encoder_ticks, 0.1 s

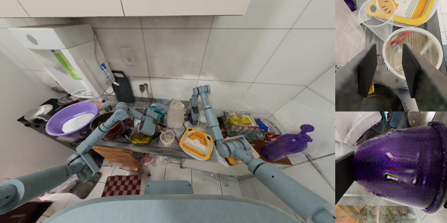R joints 160 -99 -97 -56 -10 110 -84, 640 -220 46, 11 -17 -98, 99 3 11, 78. L joints -130 -82 137 -112 -48 84 34, 480 29 126, 4 -67 -74, -99 9 -14, 32. Base. Camera 122 1 680, 69 0 -73, -1 -100 -1
3863,922,950,1409,1930,3295,1088,78,571,1115,3611,777,1497,3000,2434,32,0,0,2048

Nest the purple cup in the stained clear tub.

3864,922,950,1407,1931,3302,1088,72,571,1115,3611,777,1497,3000,2434,32,0,0,2048
